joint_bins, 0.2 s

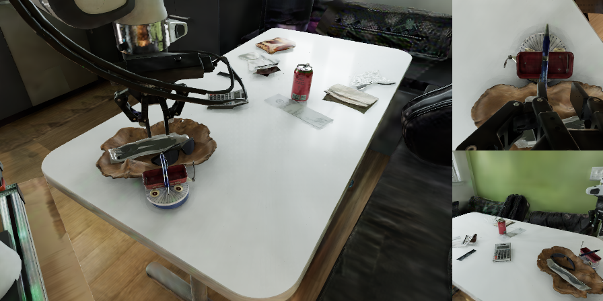R joints 8 -20 0 -161 1 143 -64, 364 49 205, 0 0 -100, -94 34 0, 32. Camera 176 -471 563, 45 65 -61, 83 -56 0

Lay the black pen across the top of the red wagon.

done
